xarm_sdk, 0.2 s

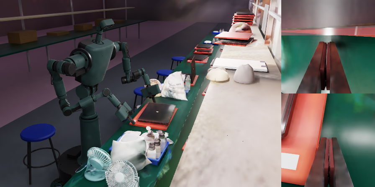R 352 -140 33, 64 11 -76, 12 -99 -5, 0. L 378 286 26, 38 -3 -92, -92 2 -38, 0. Camera 965 -1677 853, -32 88 -34, 94 34 0
right.set_servo_cartesian([352.4, -140.1, 33.4, -176.5, -40.3, 4.7])
right.set_gripper_position(0)
left.set_servo_cartesian([378.4, 286.2, 25.5, -157.6, -1.3, -92.0])
left.set_gripper_position(0)

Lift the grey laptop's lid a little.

right.set_servo_cartesian([351.8, -139.5, 30.8, -177.9, -39.7, 4.8])
left.set_servo_cartesian([375.2, 286.5, 25.2, -156.2, -6.8, -86.1])
